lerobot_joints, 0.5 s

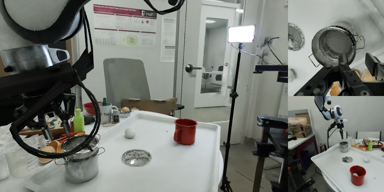R joints 12 62 11 -62 -25 114 72, 707 187 141, -7 -23 -97, 66 72 -22, 36. Camera 345 485 323, 38 -90 -20, -92 -39 1
{"j1.pos": 11.8, "j2.pos": 62.5, "j3.pos": 10.8, "j4.pos": -62.3, "j5.pos": -25.2, "j6.pos": 114.0, "j7.pos": 72.3, "grip.pos": 41}

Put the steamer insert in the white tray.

{"j1.pos": 11.7, "j2.pos": 63.8, "j3.pos": 10.9, "j4.pos": -60.4, "j5.pos": -24.8, "j6.pos": 113.2, "j7.pos": 71.9, "grip.pos": 41}
